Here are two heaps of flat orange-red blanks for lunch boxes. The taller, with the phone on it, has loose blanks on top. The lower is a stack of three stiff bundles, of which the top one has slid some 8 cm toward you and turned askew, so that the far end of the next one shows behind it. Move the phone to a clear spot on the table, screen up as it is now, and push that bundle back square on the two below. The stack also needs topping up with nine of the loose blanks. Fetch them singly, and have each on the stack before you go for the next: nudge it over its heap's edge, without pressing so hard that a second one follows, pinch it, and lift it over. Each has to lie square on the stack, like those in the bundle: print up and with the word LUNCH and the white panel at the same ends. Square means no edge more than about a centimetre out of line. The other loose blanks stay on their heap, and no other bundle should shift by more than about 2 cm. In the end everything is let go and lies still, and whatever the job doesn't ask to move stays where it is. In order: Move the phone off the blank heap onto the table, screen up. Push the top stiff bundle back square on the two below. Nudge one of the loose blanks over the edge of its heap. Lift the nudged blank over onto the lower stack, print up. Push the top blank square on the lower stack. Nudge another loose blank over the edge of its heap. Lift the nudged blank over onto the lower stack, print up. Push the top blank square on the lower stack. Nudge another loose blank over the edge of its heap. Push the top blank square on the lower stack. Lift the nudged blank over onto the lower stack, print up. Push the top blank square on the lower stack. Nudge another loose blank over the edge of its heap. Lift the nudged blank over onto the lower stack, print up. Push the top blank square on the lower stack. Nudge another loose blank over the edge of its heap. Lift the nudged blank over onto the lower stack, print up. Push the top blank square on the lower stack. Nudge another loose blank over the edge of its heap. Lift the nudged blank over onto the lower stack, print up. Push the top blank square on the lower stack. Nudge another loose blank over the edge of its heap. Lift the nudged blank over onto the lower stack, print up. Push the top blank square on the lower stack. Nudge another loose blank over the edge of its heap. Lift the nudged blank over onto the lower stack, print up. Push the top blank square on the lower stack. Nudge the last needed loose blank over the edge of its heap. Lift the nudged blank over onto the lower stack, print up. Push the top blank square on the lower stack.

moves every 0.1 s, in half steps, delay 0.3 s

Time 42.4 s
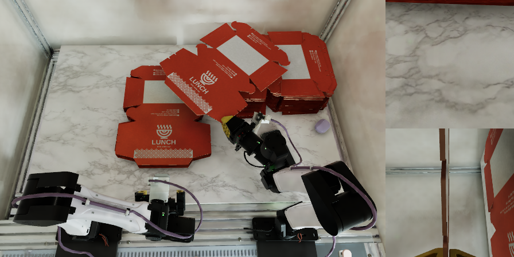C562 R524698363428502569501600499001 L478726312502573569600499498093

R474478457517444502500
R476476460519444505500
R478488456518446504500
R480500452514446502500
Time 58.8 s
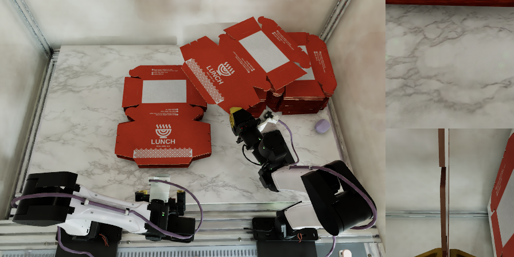C562 R531695371447498585499600502001 L479725312503572569600499497093

R458504444505442496500
R460498450508442497500
R460498450509442498500
R462496451512444499500
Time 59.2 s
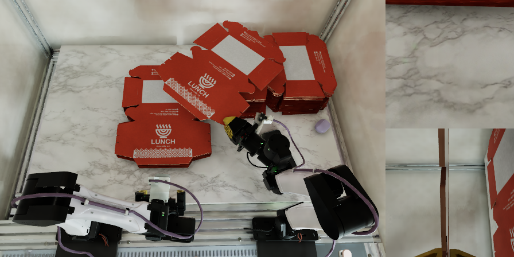C562 R525696362426500568500600500001 L479725312503572569600499497093

R462498449513444500500
R465502449514444499500
R462512446512442499500
R460518440508442497500
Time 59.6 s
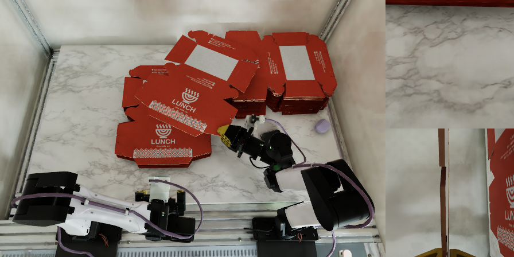C562 R519699354411501546500600499001 L479725312503572569600499497093

R461514444508446497500
R465512449508448497500
R470522465513460497500
R478538482516472495500
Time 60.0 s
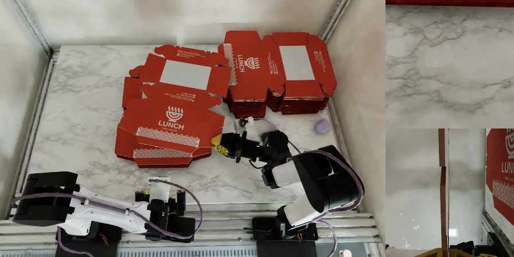C562 R514702345402501521501600499001 L479725312503572569600499497093

R489570486504486492500
R494588489497492490500
R497568492497496492500
R499540493
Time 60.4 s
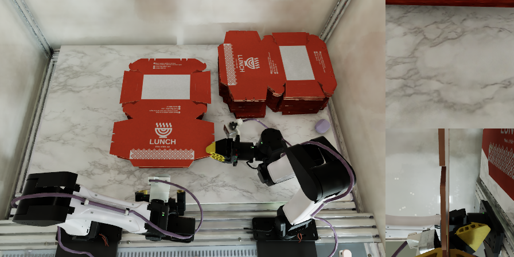C562 R511706339400503503503600502001 L479725312503572569600499497093

R498512494507496499500
R498506497506496501500
R498508497
R498510497
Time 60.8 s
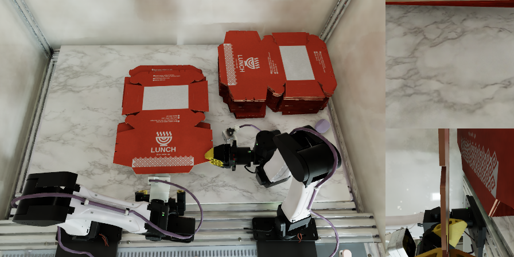C562 R510715338400507502507600498001 L479725312503572569600499497093

R498510497
R498506497
hold
hold
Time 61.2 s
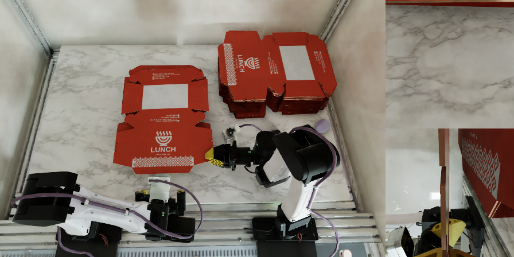C562 R510716338400507502507600500001 L479725312503572569600499497093

hold
hold
hold
hold
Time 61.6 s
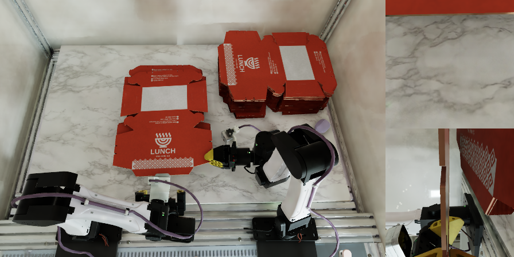C562 R510716338400507500507600500001 L479725312503572569600499497093

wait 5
R500512503500502497500
R501524504501502494500
R499534506504502492514
R499542508505504493509
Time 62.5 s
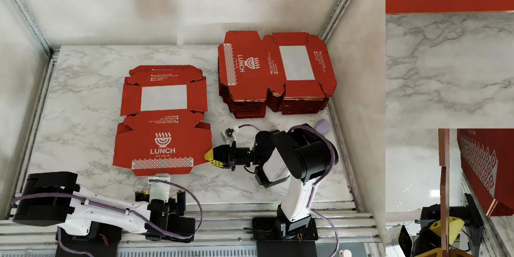C562 R510716338400507500507600501001 L479725312503572569600499497093

R501544507499504493517
R502544506497504492510
R501522507498506494524
R501512507498506494518
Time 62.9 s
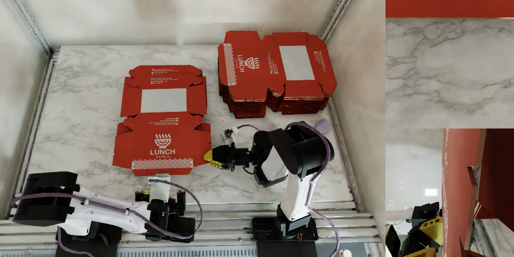C562 R510720338400509500509600503013 L479725312503572569600499497093

R522508505498514494509
R545506505498522494500
R557504501496526495500
R562502502496528495500
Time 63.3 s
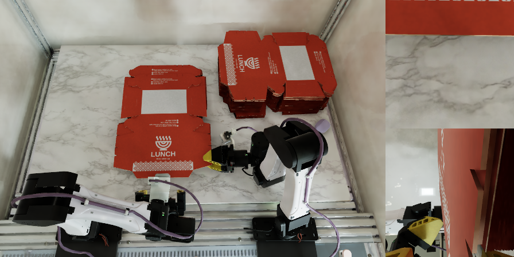C562 R510723338401511499510599504038 L479725312503572569600499497093

R551500500498522497500
R543500497499518496500
R529498498500512497500
R516500495499508498500
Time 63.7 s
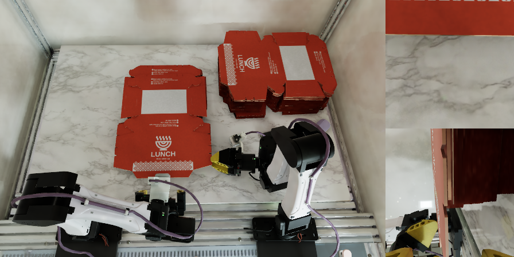C562 R517725338401513509513599499038 L479725312503572569600499497093

R511504494493504498500
R509504493493504498500
R509504493493504498500
R509504493493504498500
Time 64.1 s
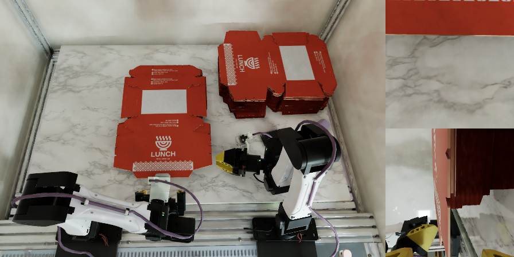C562 R520724338402513514513599502038 L479725312503572569600499497093

R509504495494504499500
R506504498494504499500
hold
hold
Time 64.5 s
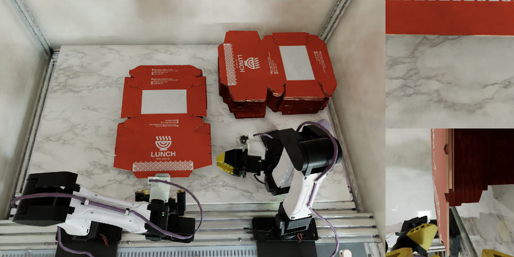C562 R521724338402514514514599500038 L479725312503572569600499497093

hold
hold
R520518522483526485507 L504514515479506499500
R541536542469550471507 L508528527456512496500
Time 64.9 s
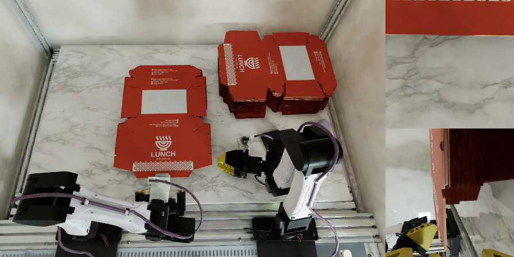C562 R521725337402514515514599499038 L479725312503572569600499497093

R553524558472562464511 L506526543454510493500
R556516565476564463508 L505518542461512493500
R553514558476560466511 L509514534475514497500
R549510556475558469508 L509512531485514497500
R550504560476558470511 L513508533490512497500
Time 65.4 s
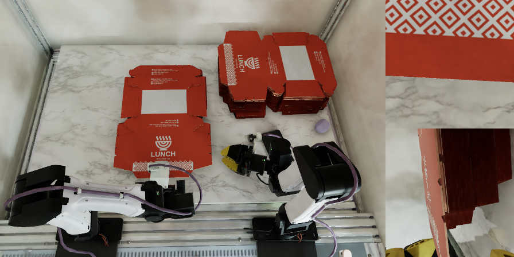C562 R526723344409524534522597490049 L478726320502581559600496502093

R552494563478560472508 L516506536492510496500
R552488563477562475511 L515506539495510497500
R552482563480562478507 L518502539496508495500
R549488566477562480508 L519500531496508495500
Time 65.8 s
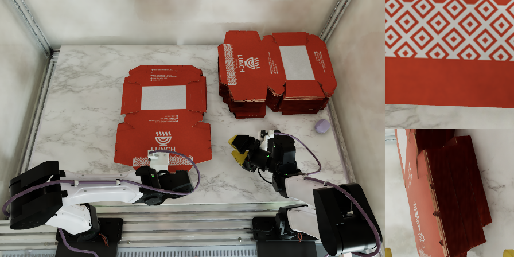C562 R534722352426538555531592477063 L477727327501584554600498501093

R547494570475564479505 L518500519498508497500
R544492572475562481507 L519502508496508495500
R543492571475562484505 L518500504496506495500
R543490568476562486507 L518500504497506492500
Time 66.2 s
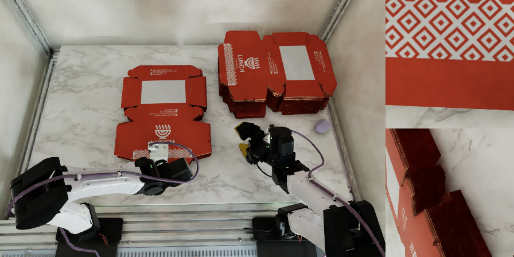C562 R540719360448551568531586459075 L476728333500584554600500500093

R541488565476562486505 L517498502497504492500
R538488564476562489507 L517498502497504492500
R536488566474560490505 L517498502497504492500
R535486567478554492506 L515498503499504493500
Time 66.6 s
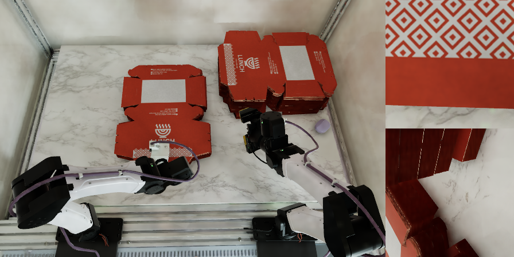C562 R546718370472564572524577441083 L476728334500584553600501499093

R532484566482548494500 L514498502499502493500
R524486563489534496500 L511496504
R519490559495522497500 L508496504
R516496549498512497500 L505496503
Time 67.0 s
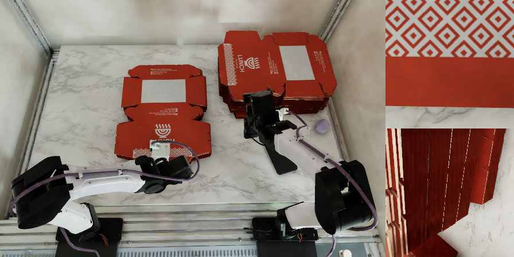C562 R549715382492572569509569428091 L477729334501585552600500498093

R515496542499508498500 L502496503
R509496531500506497500 L502496503
R503494523 L502496503
R500496516 L502496503
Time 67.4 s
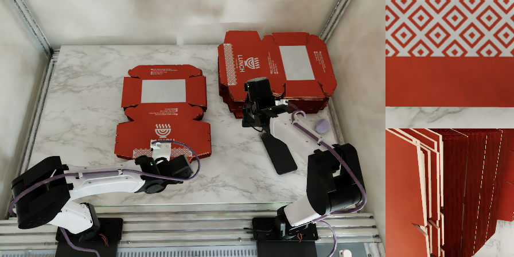C562 R551714389498575567502567425092 L478729334503586551600498497093

R501494514 L502496503
R501494514 L502496503
R501496512 L502496503
R502498506 L502496503
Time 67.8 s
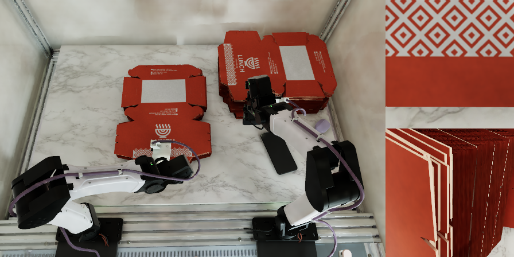C562 R552714391499575567501567425092 L478729334503586551600498497093

R504500502 L502496503
L502496503
L501496502
hold
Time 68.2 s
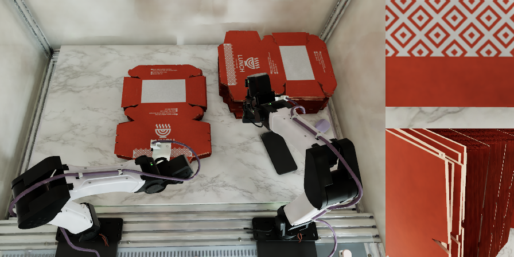C562 R552713392500574567501567426092 L478729334503586551600498497093

hold
hold
L494488482501504504500
L486478463502506509500
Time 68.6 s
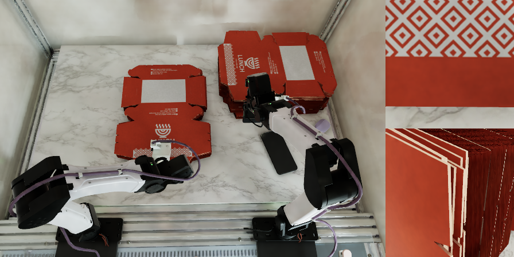C562 R552713392501574567501567426092 L478728334503586552600498497093

L484448482499508506500
L476426501494510505500
L456448545490512503500
L445482572487516500500
L436518584481520502500
L450528588480524498500
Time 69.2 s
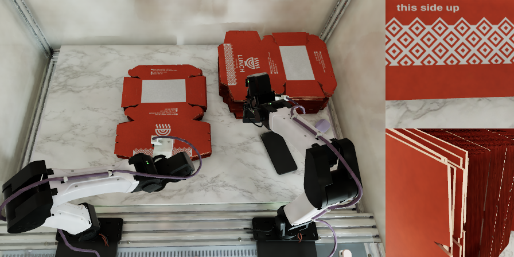C562 R552713392501574567501567426092 L481717336510582557599491495093

L457530585478526495500
L463530585478524492500
L468524589477524487500
L470520588479522486500
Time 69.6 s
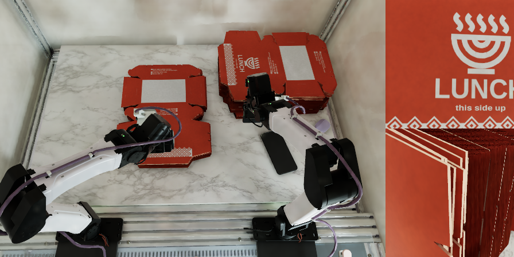C562 R552713392501574567501567426092 L468713356510582556599489499093

L469524583475522484500
L471528576472520484500
L471532574469520484500
L470534569468518485500
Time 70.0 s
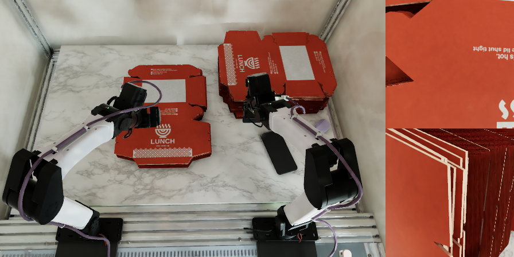C562 R552713392501574567501567426092 L457713376512584552599486500093

L472536568469516484500
L475538568472514484500
L491552553478512485500
L507566541482512486500
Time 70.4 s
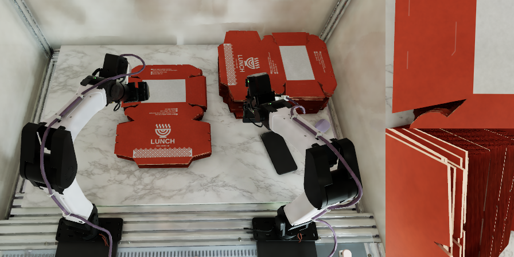C562 R552713392501574567501567426092 L447711397515585550598482500093

L530582515480512488500
L542586505480512488500
L558572493483512488500
L573554486484512490500
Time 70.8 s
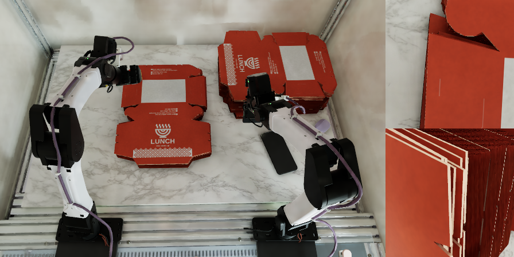C562 R552713392501574567501567426092 L440713412516585549598480502093

L569538484487510487500
L554532485487508487500
L534536481486504488500
L526540482486504488500
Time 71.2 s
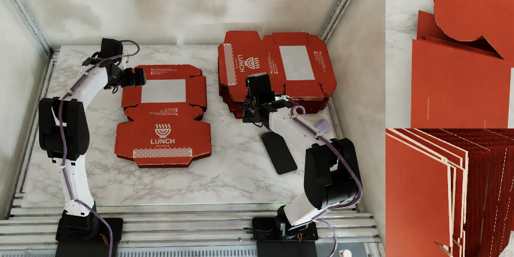C562 R552713392501574567501567426092 L444719414518587546598480499093

L524542479484504490500
L522542480484504490500
L522542480484504490500
L521542478484504490500
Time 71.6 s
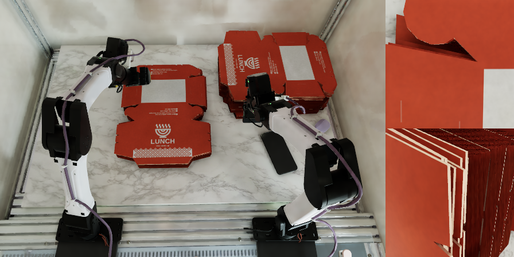C562 R552713392501574567501567426092 L447718415519586547598480498093

L520536480485502491500
L516524482488502491500
L512514483492502493500
L510512484492502496500
L508514484492502496500
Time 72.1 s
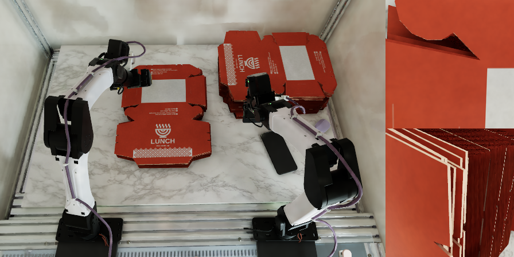C562 R552713392501574567501567426092 L448722415521587544597477499093

L505514483493502498500
L505514483493502498500
L503514485492502499500
L503514485493500501500
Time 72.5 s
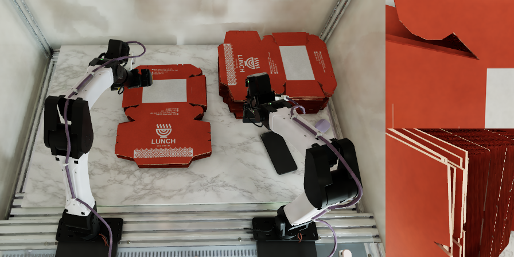C562 R552713392501574567501567426092 L449721415522587544597476498093

L502512486493500501500
L500512487
L501512489
L501512489
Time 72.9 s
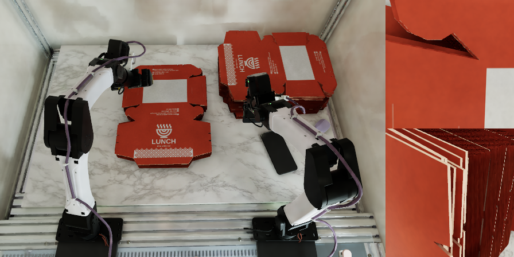C562 R552713392501574567501567426092 L450721414523587544597475498093

L501510489
L501510489
L500510490
L500510490
L500510490
L500510490
L500510490
L500510490
R497500512501498502500 L494478482493500501500
R494500525504498502500 L486446473491498502500
R493502533 L492428448496498501500
R496502537505498503500 L495410432505496503500
R499512524505500503500 L509406421524494504500
R503524510504500502500 L520404425541494506500
R502514496507500502500 L522412431549492507500
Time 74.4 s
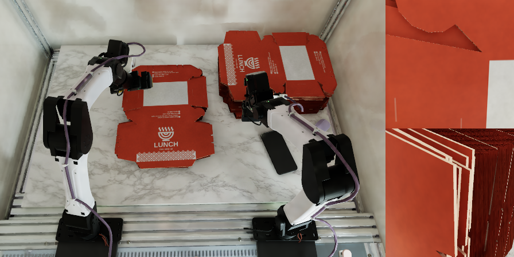C562 R551715395501575566501566425092 L450721407524590536597474501093

R499510483507498502500 L518418445556488509500
R498510468 L514422450556484509500
R496500462507498499500 L513426452556482509500
R498492456507500499500 L513426452556482509500
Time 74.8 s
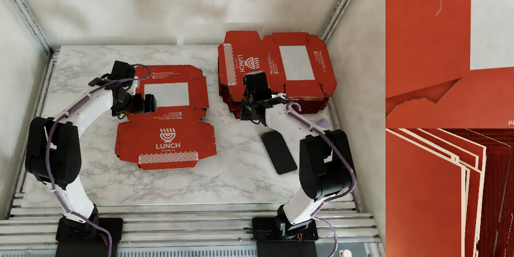C562 R551717396500575566501566425092 L455720382524592532597475499093

R500494452 L512428450554480511500
R504494451 L508432445553476512500
R509496450 L504436441550474512500
R509502447500502497500 L503440436549472510500
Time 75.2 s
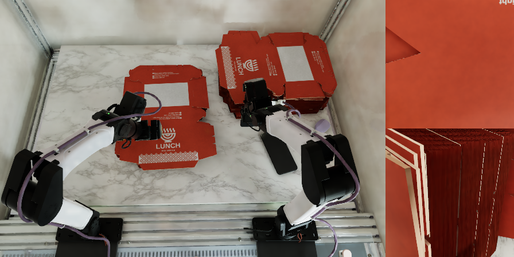C562 R551719391500575567502567425092 L460721360518591538598482496093

R511506446498502497500 L501442433549470510500
R507468464503502498500 L512442437548470506500
R502432480512502499500 L521440440550470502500
R498422497535500506500 L527458443548472496500
